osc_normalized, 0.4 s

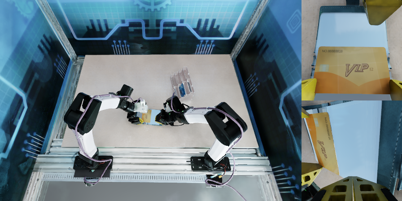R 235 -28 24, 9 69 -72, -11 -71 -69, 0. L 275 57 23, -6 -66 -75, -100 9 0, 81. Camera -159 -6 953, 50 1 -87, 1 -100 -1

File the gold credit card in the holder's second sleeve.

[0.000, -0.002, -0.002, 0.000, 0.000, 0.000, 1.00, -0.002, -0.020, -0.012, 0.000, 0.000, 0.000, -0.50]
